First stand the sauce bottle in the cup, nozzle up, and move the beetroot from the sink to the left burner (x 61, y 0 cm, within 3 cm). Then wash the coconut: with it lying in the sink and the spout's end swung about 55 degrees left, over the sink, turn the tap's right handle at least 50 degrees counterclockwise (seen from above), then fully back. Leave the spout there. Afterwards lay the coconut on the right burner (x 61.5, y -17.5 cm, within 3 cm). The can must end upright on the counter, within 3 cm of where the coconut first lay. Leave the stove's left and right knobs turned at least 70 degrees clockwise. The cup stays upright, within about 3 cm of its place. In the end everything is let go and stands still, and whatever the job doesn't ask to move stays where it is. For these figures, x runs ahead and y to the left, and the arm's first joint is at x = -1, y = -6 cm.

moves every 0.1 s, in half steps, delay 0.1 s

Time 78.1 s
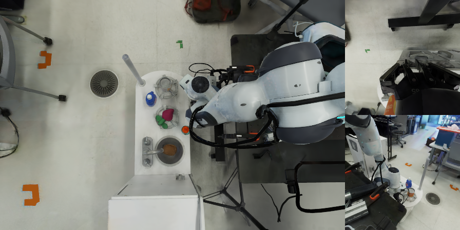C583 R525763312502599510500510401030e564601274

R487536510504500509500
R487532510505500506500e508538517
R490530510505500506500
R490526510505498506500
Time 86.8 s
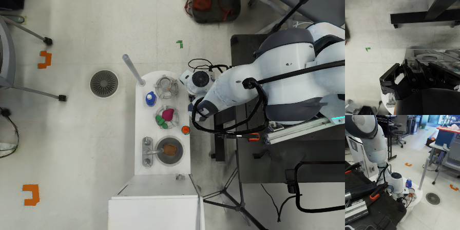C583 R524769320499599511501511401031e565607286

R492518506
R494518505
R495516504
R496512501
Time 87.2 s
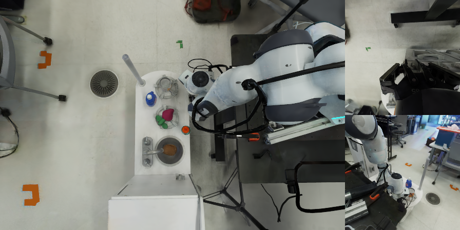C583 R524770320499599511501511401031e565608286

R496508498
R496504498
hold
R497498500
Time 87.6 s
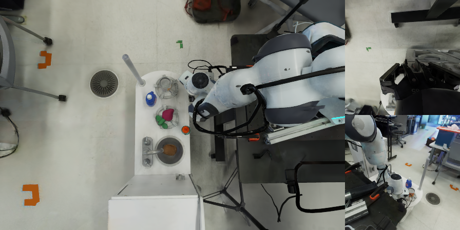C583 R524772320498599512501512401031e566610285

R497496500
R497496500
R500490500
R504486502
R506474501
R508462501
R509450488496500501506
R508440474493500500506
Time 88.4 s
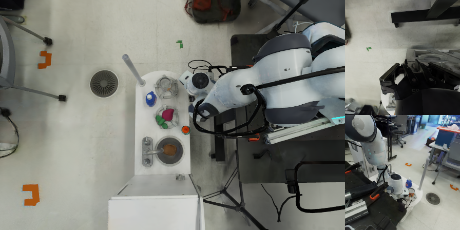C583 R524771321498599513500513401031e566610285

R509446446487500502506
R508454424480500503500
R508462411475500504500
R511468409474500505500
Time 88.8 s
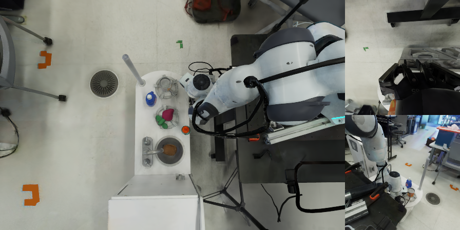C583 R523768313497600507500507400037e564605286

R513472412474498505500
R513474412474498505500
R513474412475498504500
R513476412476498505500
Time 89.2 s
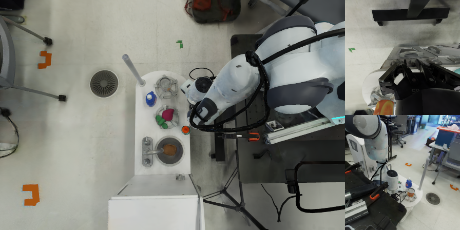C583 R523767300495600496499496400037e564602291

R512476410476496505500
R512476413476496505500
R511478439482496503500
R511482449485496504500
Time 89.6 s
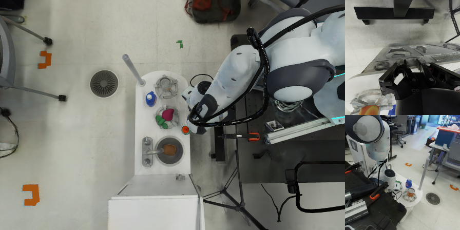C583 R523766285492598483498483402037e564602298

R511486452486496505500
R510490450486496505500
R510490460489496506500
R508498471492498506500
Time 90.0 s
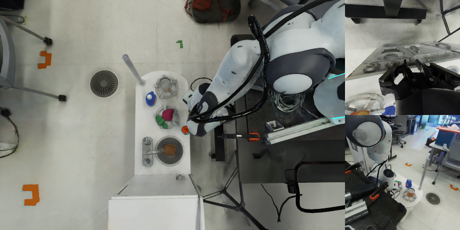C583 R523765277491597476499476403037e565602301

R509504478495498506500
R508506481496498505500
R506508485498498507500
R502510489499498506500
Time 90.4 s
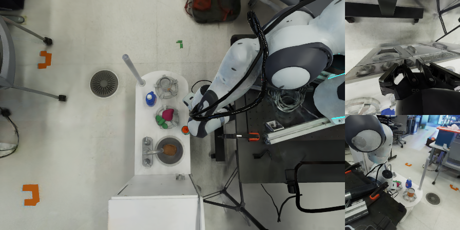C583 R524766274490596473499473404037e566604304

R498512491500498507500
R497514492500498507500
R498512494500498507500
R499508496499498506500
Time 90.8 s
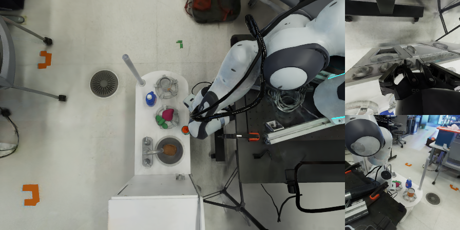C583 R524768272488596473499473404037e567607304

hold
hold
R500496500
R499494498
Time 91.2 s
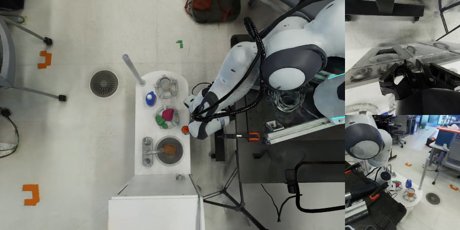C583 R524769272487596473499473404037e567609304

R502494499
R500494497
R500494497
R500494497
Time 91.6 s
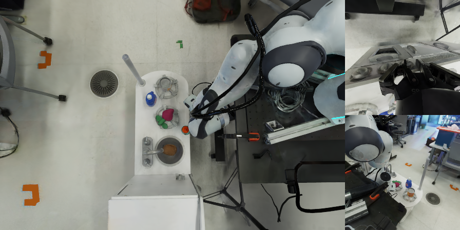C583 R524769272486595473500472404037e568610306

R502494499
R502496499
hold
hold
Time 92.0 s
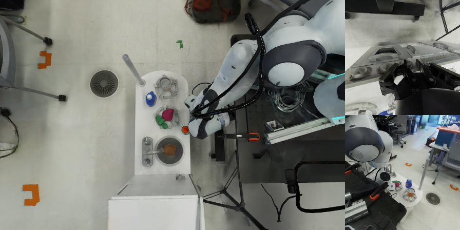C583 R524769272486595473500473404037e568610306

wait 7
R500502503
R498506504
R495510504
R494514505
R494518505
R492522506
R492524506
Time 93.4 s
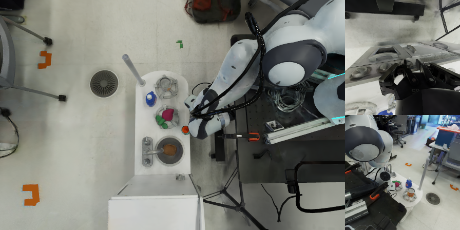C583 R523769272486595473500473404037e568609306

R491528504
R491530502
R491532502
R492534499
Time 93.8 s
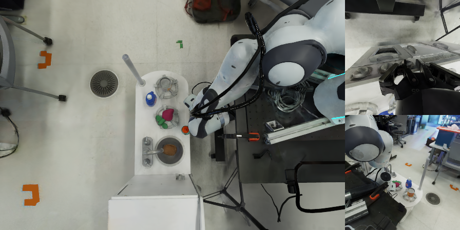C583 R523769273486595473500472404037e568609306

R492536496
R492536493
R494536492
R496534491
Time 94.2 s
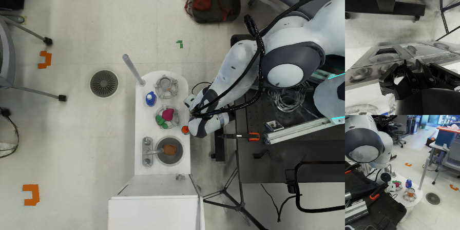C583 R524770273486595473500472404037e568611306

R496532488
R497530490
R496528491
R496528491
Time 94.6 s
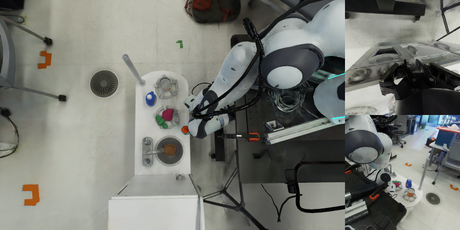C583 R524771272486595473500473404037e569612305

R496526491
R496526491
R496524491
R497520492
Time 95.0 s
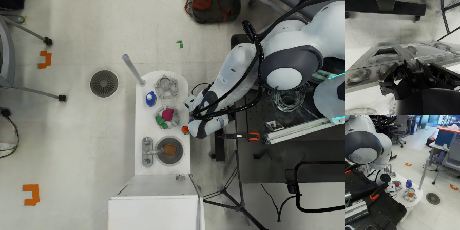C583 R524772272486595473501473404037e569613304

R495516494
R495510496
R496504501
R495498504
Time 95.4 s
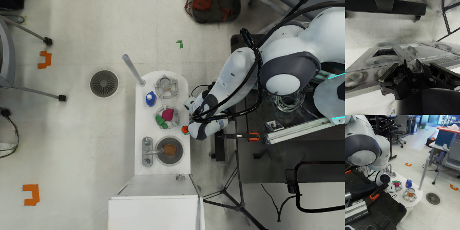C583 R524775271487595473500473404037e569615302

R496494505
R496494505
R496494505
R508492507
R518492511
R518492511
R517492509
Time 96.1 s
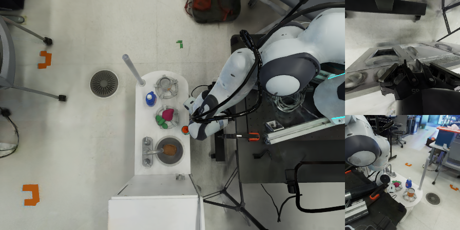C583 R524775271487595473500473404037e569615302

R519492505500500500526
R518492501500500500526
R519492498500500500523
R519492498500500500513
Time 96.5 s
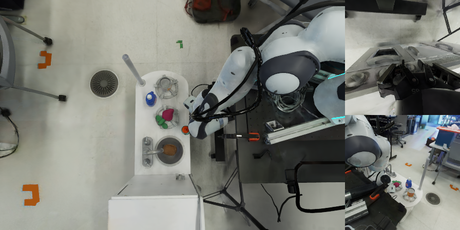C583 R524775272486595473500473404054e570615303

R517492499
R511494502
R507494502
R502496503
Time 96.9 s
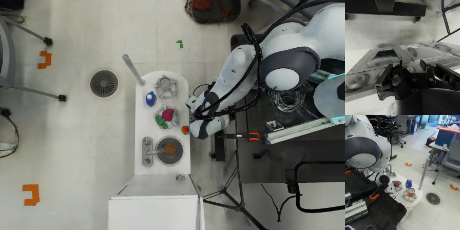C583 R526775272486595473500472404063e570615305

hold
hold
hold
hold
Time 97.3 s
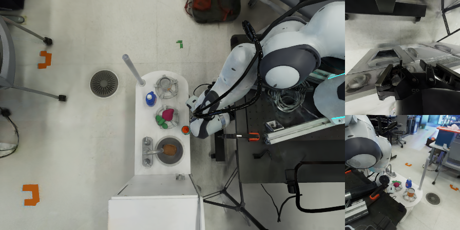C583 R526775272486595473500472404063e570615306

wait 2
R500492500
R498482501500500497500
R497470502
R498460504501500494500
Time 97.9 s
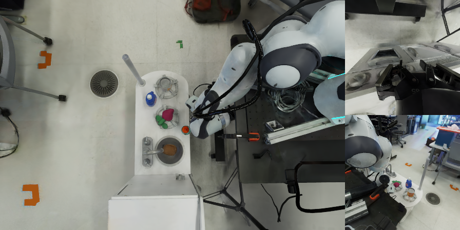C583 R526773272486595472501472404063e570614306

R500456507500500493500
R504454509501500492500
R507452510500502490500
R509452506499502488500
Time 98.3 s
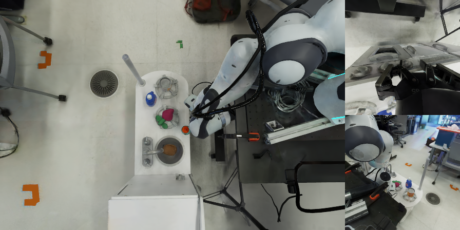C583 R524768273487595473503473404063e568608307

R508456504499502488500
R508460504499502488500
R508472501500504490500
R507482500500504493500
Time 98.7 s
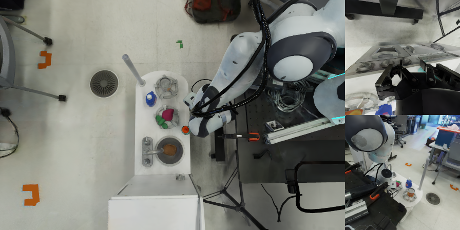C583 R524762274489595472503472404063e566601307

R508492497500504493500
R506498498500504493500
R504500499500504493500
R503500498501506494500
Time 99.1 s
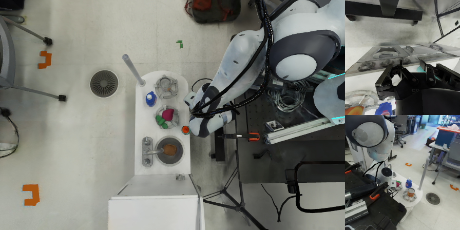C583 R525760274490596472503472404063e566599306

R499500498
R496500498
R496502498
hold
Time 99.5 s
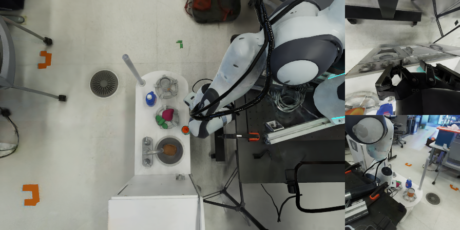C583 R525760273492596473500473404063e565598304

R497504502
R497504502
R498504501
hold
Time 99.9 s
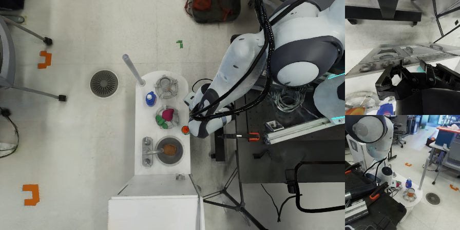C583 R525760273492596473500473404063e565598304

hold
hold
hold
hold
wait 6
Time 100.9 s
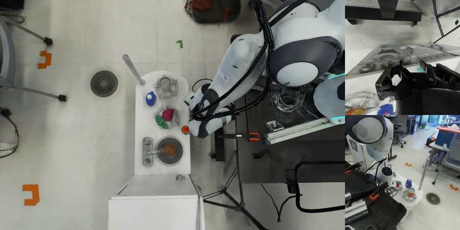C583 R525760274492596473500473404063e565598304

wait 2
R498482504502498499500
R499466508504498495500
R495426526512496489525
R493388540519494483525
R485360559529494478523
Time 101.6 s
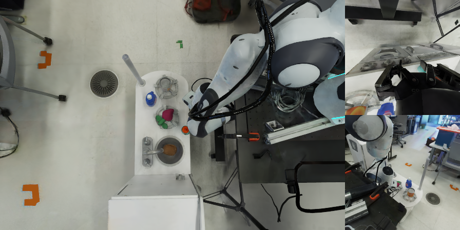C583 R524758275493596474500474403070e564594301

R477340565533496477513
R482356556528498481500
R492382546524502485500
R511424532514504489500
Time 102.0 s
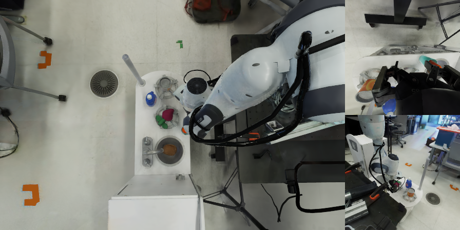C583 R518741283502599486503486401088e562577284

R522458526510504493500
R525478519505504494500
R521484514505504494500
R514482509504502495500
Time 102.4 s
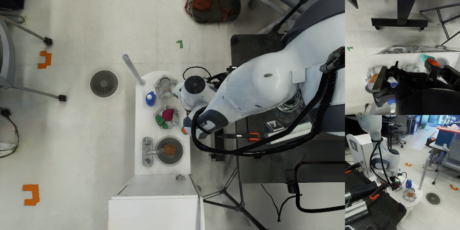C583 R518736286504599490502490401088e563571278

R509480506
R507480502
R506482501
R504488499
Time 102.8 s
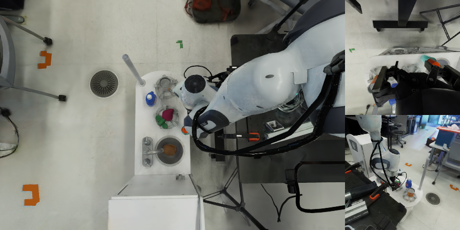C583 R519735287505599491500491400088e564570278

R503494500
hold
hold
R498504501
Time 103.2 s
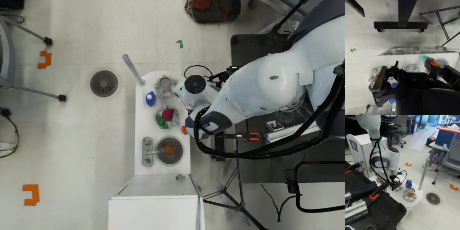C583 R520733287506599491501491400088e564569277

R498504501
R497504500
R497504500
R497504500
R497504500
R497504500
R497504500
R497504500
R497504500
R497504500
R497504500
R497504500
R490504500e498506507
R474506505498500501500e495512516
R448510512496502501500e493522533
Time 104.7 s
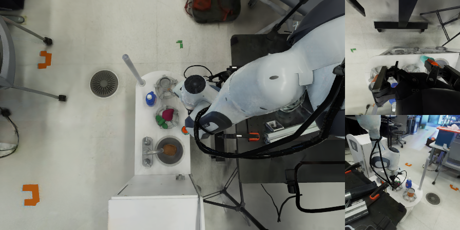C583 R520734287506599492502491400088e564569278

R423510524494504502500e490532550
R399512542492504503500e489542568
R387512563494506502500e490552583
R383510584497506502500e495560592
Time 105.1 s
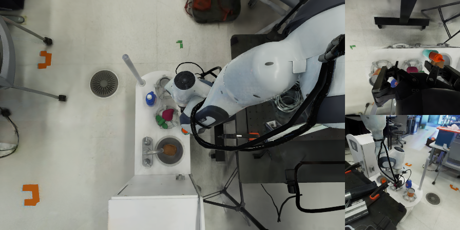C583 R509734291506599491502490400088e563572283

R387510603503508500500e497564595
R397508616507510502500e502566592
R411506621511510502500e506566584
R426506614511510502500e509562571
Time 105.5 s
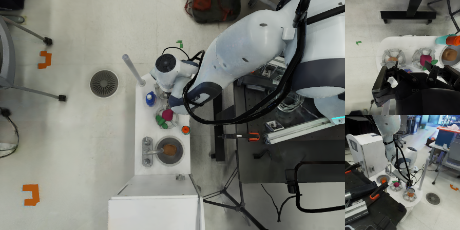C583 R495733308505600494500494400088e563578296

R441506595511510502500e508554554
R457506563508508501500e507544535
R471508525503506500500e503532518
R480508497
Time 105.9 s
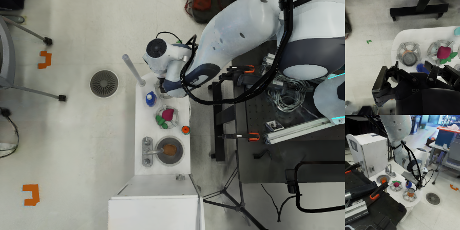C583 R488732325505600500496501400088e564584305

R485508484
R489506483
R492504486
R493502490
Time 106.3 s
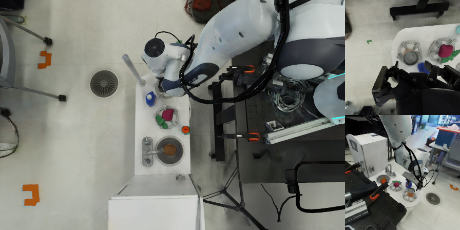C583 R486733325505600500495500400088e564586306

R496500495
hold
hold
hold
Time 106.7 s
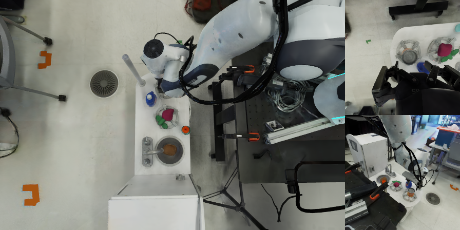C583 R485734324505600500495500400088e564587306

hold
R501510502
R501522502
R502550503
R501576504
R499584506
R496584508
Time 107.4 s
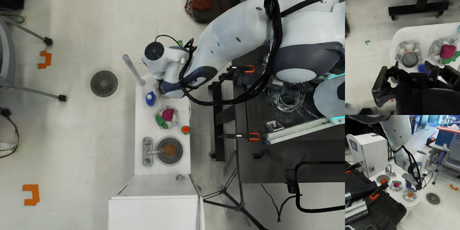C583 R487739324506600499495500400088e564592306

R493564508
R489544506
R486524505
R488512504
